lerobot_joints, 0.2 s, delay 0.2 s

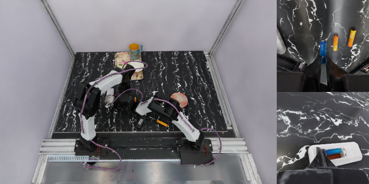R joints 61 136 74 50 -9 -26, 286 233 40, 33 92 -21, 89 -23 40, 0. L joints -32 112 84 -54 -5 -30, 314 112 68, 18 0 -98, -2 -100 0, 9. Camera -176 14 958, 50 1 -86, 0 -100 -1
{"right_j1.pos": 60.6, "right_j2.pos": 136.3, "right_j3.pos": 73.8, "right_j4.pos": 50.2, "right_j5.pos": -9.3, "right_j6.pos": -26.1, "right_grip.pos": 0, "left_j1.pos": -31.7, "left_j2.pos": 111.6, "left_j3.pos": 84.0, "left_j4.pos": -54.0, "left_j5.pos": -5.0, "left_j6.pos": -29.8, "left_grip.pos": 9}

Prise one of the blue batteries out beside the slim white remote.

{"right_j1.pos": 60.3, "right_j2.pos": 137.2, "right_j3.pos": 73.2, "right_j4.pos": 46.7, "right_j5.pos": -9.8, "right_j6.pos": -27.1, "right_grip.pos": 0, "left_j1.pos": -41.5, "left_j2.pos": 117.0, "left_j3.pos": 91.8, "left_j4.pos": -53.1, "left_j5.pos": -7.4, "left_j6.pos": -40.8, "left_grip.pos": 0}
